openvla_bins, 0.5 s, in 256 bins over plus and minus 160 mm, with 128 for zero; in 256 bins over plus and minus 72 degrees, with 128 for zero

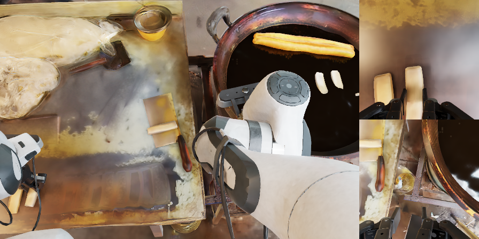R 156 62 846, -5 32 95, 97 -22 12, 38. L -435 205 961, 0 53 85, 100 1 -1, 27. Camera 970, 0 -47 -88

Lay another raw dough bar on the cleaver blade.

128 128 128 128 128 128 107 214 74 157 128 147 163 75
